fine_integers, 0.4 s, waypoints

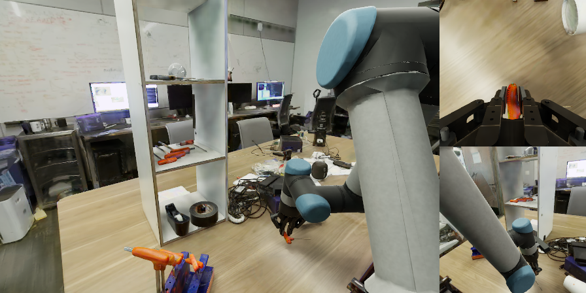R 494 -178 71, 16 -12 -98, -58 -81 0, 16. Camera 90 410 613, 78 -56 -30, -59 -81 -1
49380,-17754,7142,29151,-9393,2976,1642

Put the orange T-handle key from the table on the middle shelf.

54155,-9093,19708,29123,-9385,3074,1
